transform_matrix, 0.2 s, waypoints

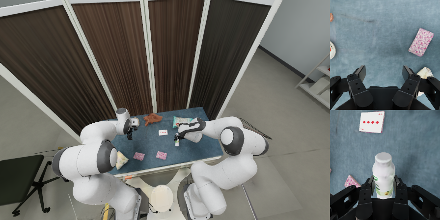R 420 -155 85, 2 47 -88, 24 -86 -45, 34. L 447 254 164, 0 1 -100, -100 -10 0, 70. Camera -124 -23 1151, 65 -3 -76, -6 -100 -1
right matrix: 0.971 0.238 0.024 0.420 0.199 -0.860 0.469 -0.155 0.132 -0.451 -0.883 0.085; gripper: 0.034
left matrix: 0.097 -0.995 -0.003 0.447 -0.995 -0.097 0.006 0.254 -0.006 0.003 -1.000 0.164; gripper: 0.070

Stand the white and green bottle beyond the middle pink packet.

right matrix: 0.837 0.538 0.099 0.424 0.375 -0.696 0.612 -0.110 0.398 -0.475 -0.785 0.091; gripper: 0.020
left matrix: 0.097 -0.995 -0.003 0.447 -0.995 -0.097 0.005 0.254 -0.005 0.002 -1.000 0.164
